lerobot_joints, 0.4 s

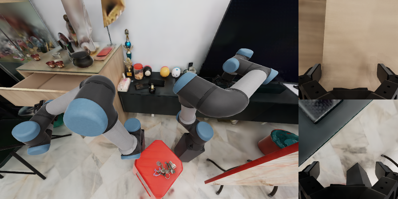R joints -229 -110 110 -91 -90 -8, 331 -424 754, 2 -1 -100, -66 -75 0, 85. L joints -83 -79 107 -45 -201 70, 33 802 768, 89 45 11, -13 1 99, 85. Camera -328 115 1277, 68 4 -73, 8 -100 1
{"right_j1.pos": -228.8, "right_j2.pos": -110.3, "right_j3.pos": 110.4, "right_j4.pos": -91.3, "right_j5.pos": -89.8, "right_j6.pos": -7.5, "right_grip.pos": 100, "left_j1.pos": -83.3, "left_j2.pos": -79.4, "left_j3.pos": 106.6, "left_j4.pos": -44.9, "left_j5.pos": -201.2, "left_j6.pos": 70.0, "left_grip.pos": 100}

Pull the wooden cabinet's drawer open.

{"right_j1.pos": -232.5, "right_j2.pos": -107.5, "right_j3.pos": 108.5, "right_j4.pos": -92.3, "right_j5.pos": -89.7, "right_j6.pos": -11.2, "right_grip.pos": 100, "left_j1.pos": -78.6, "left_j2.pos": -78.2, "left_j3.pos": 105.4, "left_j4.pos": -49.7, "left_j5.pos": -197.0, "left_j6.pos": 65.2, "left_grip.pos": 100}
